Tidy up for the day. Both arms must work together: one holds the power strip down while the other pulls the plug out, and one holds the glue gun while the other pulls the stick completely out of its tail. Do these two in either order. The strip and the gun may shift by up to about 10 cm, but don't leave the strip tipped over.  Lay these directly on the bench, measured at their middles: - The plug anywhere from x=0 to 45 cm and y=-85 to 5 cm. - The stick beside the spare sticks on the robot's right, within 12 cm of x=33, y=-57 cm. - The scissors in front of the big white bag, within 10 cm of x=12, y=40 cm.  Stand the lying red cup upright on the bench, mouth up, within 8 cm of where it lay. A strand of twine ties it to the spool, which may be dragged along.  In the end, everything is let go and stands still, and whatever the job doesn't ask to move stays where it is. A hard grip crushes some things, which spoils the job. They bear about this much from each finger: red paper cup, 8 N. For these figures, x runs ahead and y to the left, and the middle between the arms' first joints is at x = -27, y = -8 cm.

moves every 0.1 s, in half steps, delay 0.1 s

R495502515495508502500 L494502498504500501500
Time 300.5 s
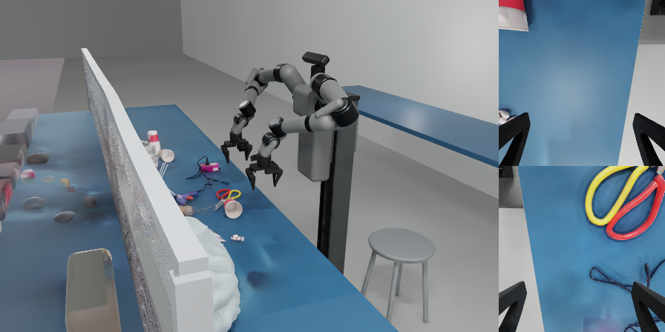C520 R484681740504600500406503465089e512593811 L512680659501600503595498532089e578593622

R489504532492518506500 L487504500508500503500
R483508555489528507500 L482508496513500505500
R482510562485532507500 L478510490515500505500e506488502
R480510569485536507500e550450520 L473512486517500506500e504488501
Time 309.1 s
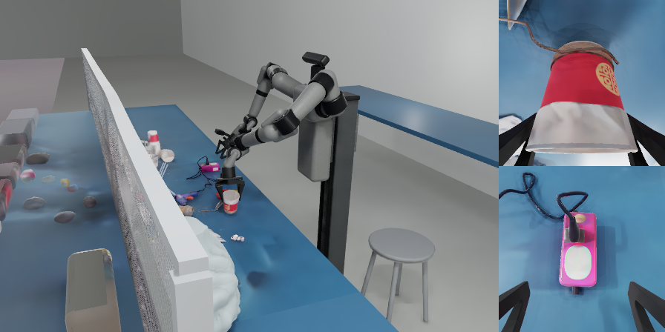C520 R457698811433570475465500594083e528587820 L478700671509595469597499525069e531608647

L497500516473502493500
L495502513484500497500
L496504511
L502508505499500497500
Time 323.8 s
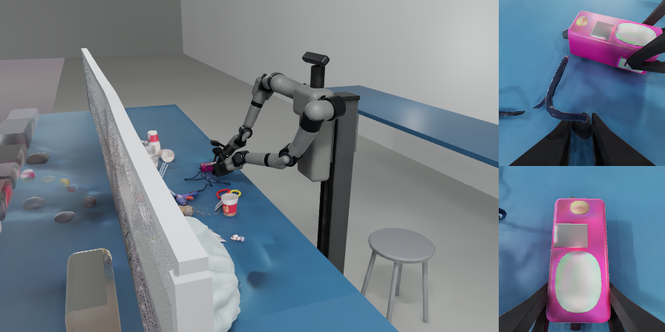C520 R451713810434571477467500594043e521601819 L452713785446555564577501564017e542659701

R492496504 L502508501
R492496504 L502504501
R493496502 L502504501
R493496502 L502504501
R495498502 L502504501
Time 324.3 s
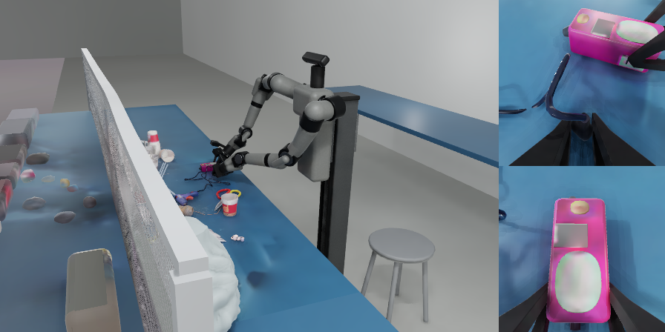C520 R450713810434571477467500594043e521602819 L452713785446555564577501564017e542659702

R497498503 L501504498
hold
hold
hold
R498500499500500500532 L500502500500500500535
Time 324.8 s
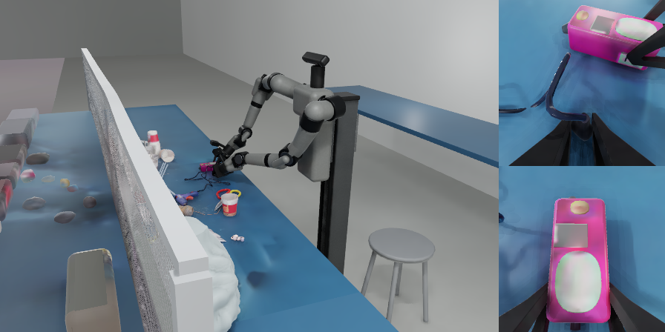C520 R450713810434571477468500595043e521602819 L452714785446555564577500564017e542659702

R498500499500500500532 L500502500500500500535
R500500500500500500529 L502500501500500500529
R504502501500500500509 L499496502502500501509
R504502499
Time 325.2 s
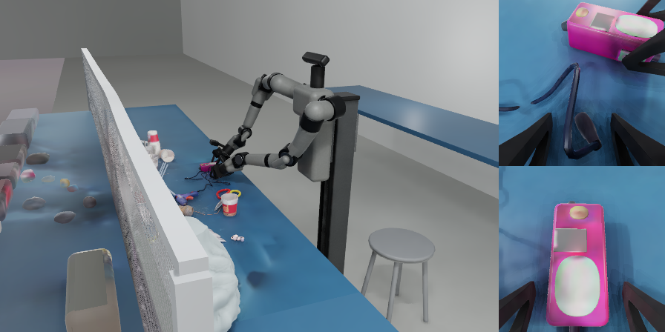C520 R449712810433571477468500595074e521602819 L452714784447555564577500564050e542659702

hold
hold
R508476503 L504484495
R511450506 L507472492
R502416505504494501500 L512454485
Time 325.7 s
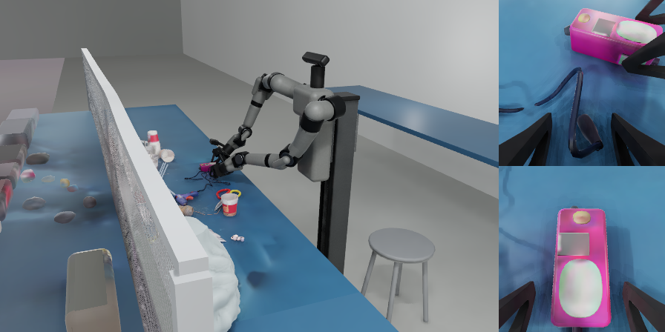C520 R449709810432570477467500595074e522599819 L452712784446554565577500564050e543660701

R495400502510488501500 L516448478
R472416484517478506500 L511446464496502499500
R456444474521472507500 L504450453494502498500
R455470465521470505500 L492462440491500497500
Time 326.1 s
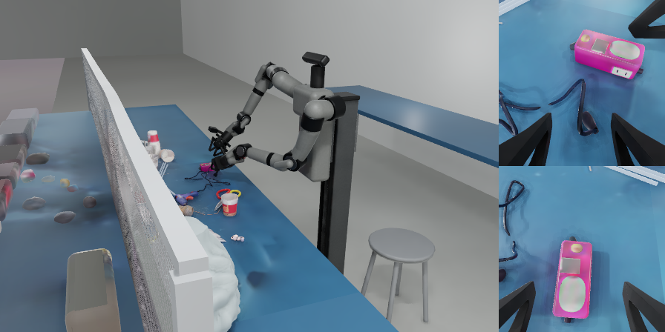C520 R447693810433571477459491591074e526587820 L454701779447555565577499564050e546662695

R453478460521468505500 L485472435491502497500
R465484473513480505500 L489488458494502498500
R471488475513482505500 L483492452492498497500
R469490468521474505500 L484488443491500495500
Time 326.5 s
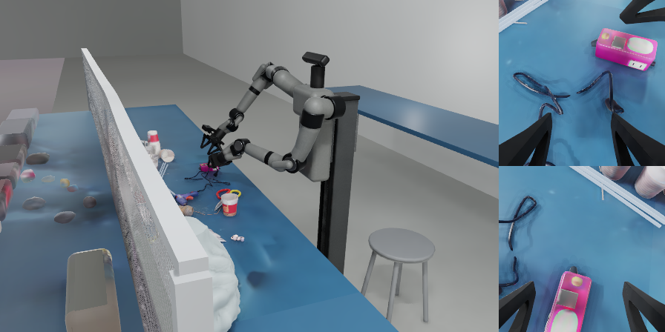C520 R438688804435571474445479581074e525587819 L451696769448558562577501563050e544662688

R478494473516480503500 L482486454494500498500
R472488467513482507500 L477484450494498500500
R473494463520476505500 L483486445491500495500
R478494471513482505500 L486490457492502497500
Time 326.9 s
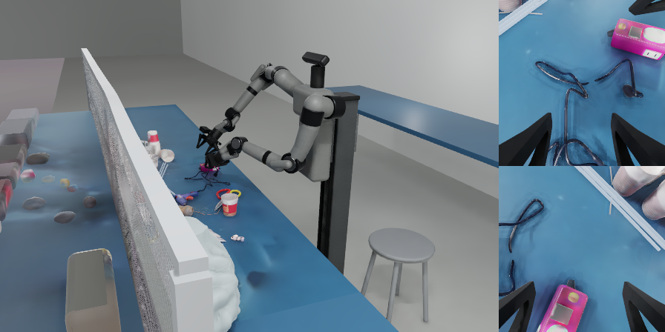C520 R434687799437573474435468569074e523588819 L448694759450563560577502563050e543660683

R478492460513480505494 L477484450494500500500
R481498457521474505494 L482488443493500495500
R485496465513480505500 L485494452493498495500
R484496454511480504500 L479490450492500497500
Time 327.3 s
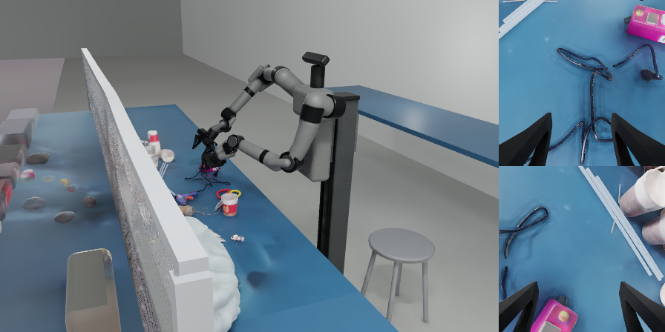C520 R430686792437573473428458555068e521590817 L444692749451566556577503564050e540657677

R486500450520474505500 L481490445493502495500
R488498456513480505500 L482490454494500500500
R490500444511478504491 L480492448492498499500
R490504444520472503491 L482496443491500495500
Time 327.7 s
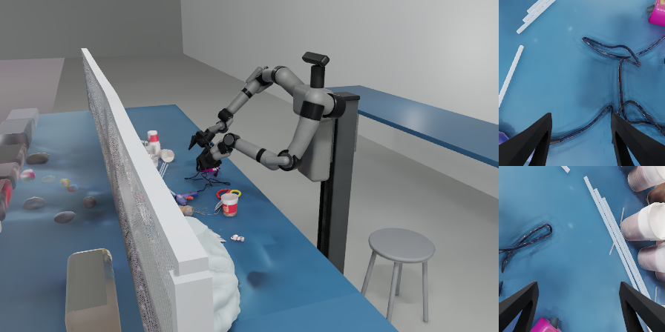C520 R427686785438573473423450540066e518592816 L441690740452569554577504563050e538654672

R493502453513478500500 L485496452492500497500
R494500445512478502495 L481496447492498497500
R493504442520474505495 L483504441493500495500
R497504454514480503500 L487504453493500495500
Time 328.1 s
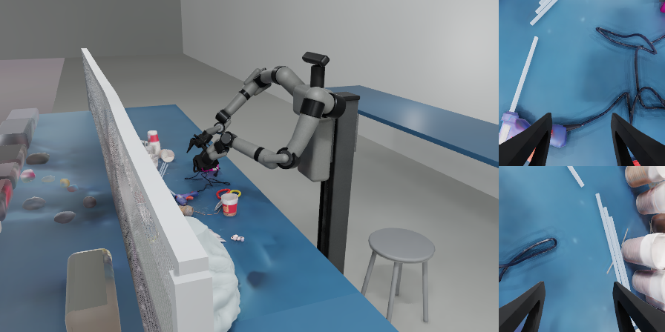C520 R424686777440575473420444522056e515594815 L438689731454572552578505562050e536651668

R499504442512478502495 L481502445492498497500
R497508442520474505495 L481506440493500495500
R496504456514480503500 L482502455494500498500
R502508446513478500494 L481504445492498497500
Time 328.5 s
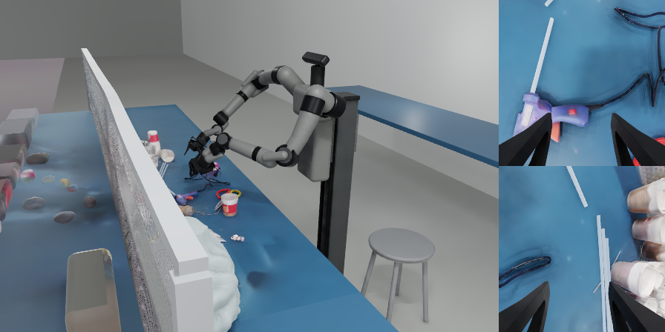C520 R422686768440575472421439505050e512596812 L434690720456576548578505563050e534647664

R499510442520474503494 L481504440492500497500
R498504459516482503500 L482502454492500497500
R495508447514480503495 L479504446492498497500
R495514443522474504495 L479508440492500497500
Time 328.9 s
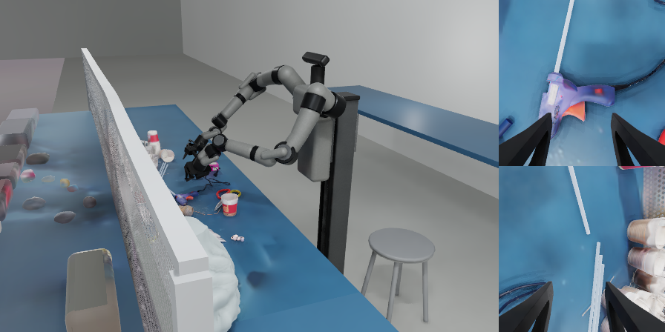C520 R421687758442576471423437488043e509599809 L432692710458579545578505563050e533643661

R496510458516482503500 L483504452494500500500
R496514452508486501500 L485508469496500501500
R492522461510488501500 L490518481
R490524467512490502500 L490520480496498499500
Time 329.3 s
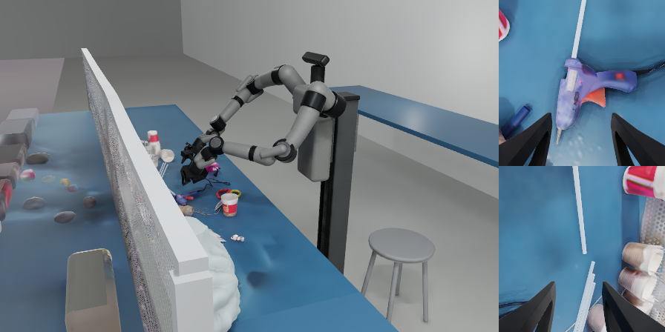C520 R420689749443577471427437473039e505601805 L429694703459581542578507562050e531641659

R495520460508490501500 L490512486
R497516473507494498500 L492508493
R497516484 L492504493
R496516488 L494506494
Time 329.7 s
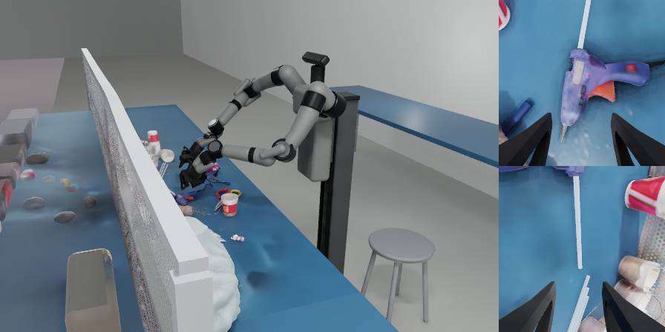C520 R418692743444578471430437467039e502605801 L428698700460582541578507562050e531641660

R497516490 L495506496
R500516494 L496504499
R498512495 L496504499
R498510495 L495504496
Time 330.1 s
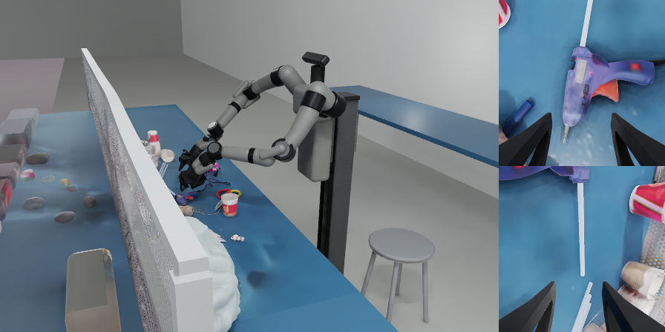C520 R418695741445578472429438466039e501607800 L427699700460582541578507562050e530641661

R498510493 L495504496
R498510495 L497504497
R497508497
R500506500
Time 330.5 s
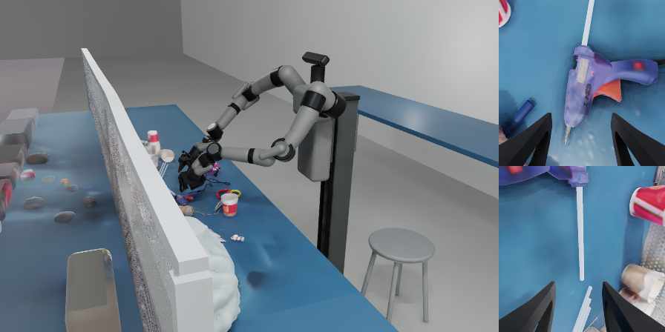C520 R417696739445578472429438466039e501608798 L427700699459582541578507562050e530640661

R501504503
R501504503
R501504503
R501504503
hold
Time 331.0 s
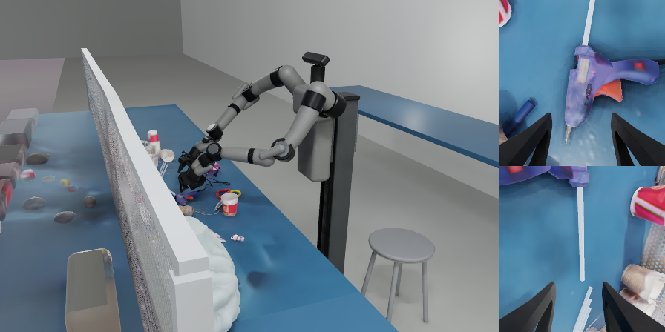C520 R417696739445579472429438466039e500608798 L427700699459582541578507562050e530640661

hold
hold
hold
L492526504500502500500
L488550509
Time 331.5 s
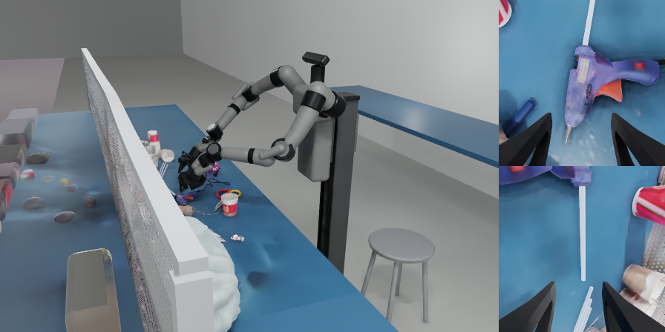C520 R417697739445579473429439465039e500609798 L426700699459581541578508562050e530640662

L491562514501504498500
L491556520
L490540516
L492528516
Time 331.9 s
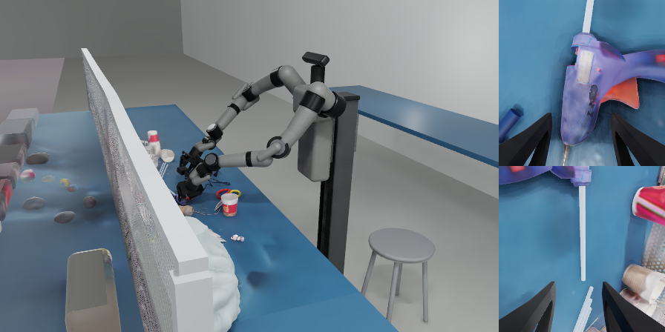C520 R417697739445579473429439465039e500609798 L424712700461582542579507560050e526640668

L494512511500500500460
L495502507500500500460
L497496503499500502463
L498496499499500502466
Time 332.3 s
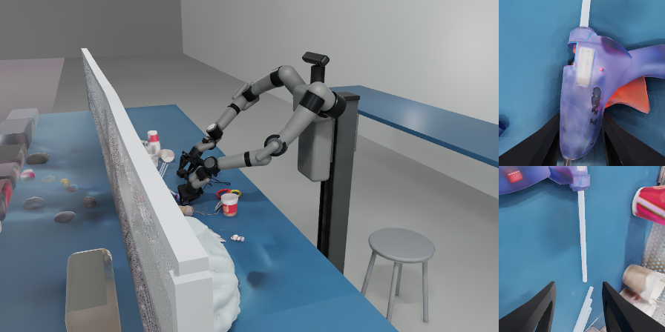C520 R417697739445579473429439465039e500609798 L424715702462582543580506560034e524639672

L499498497499500502466
L496494501499500502466
L499474502
L506456502500502500490
